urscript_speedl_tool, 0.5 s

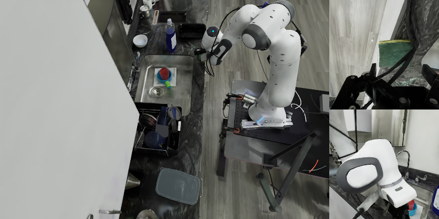R 179 1127 1026, -4 93 37, -99 0 -12, 88. Camera 1324, -9 88 46, 100 10 0

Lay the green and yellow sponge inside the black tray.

speedl(in_tool([0.015, -0.003, 0.042, -0.01, 0.00, -0.02]), a=5)
rq_move(1)
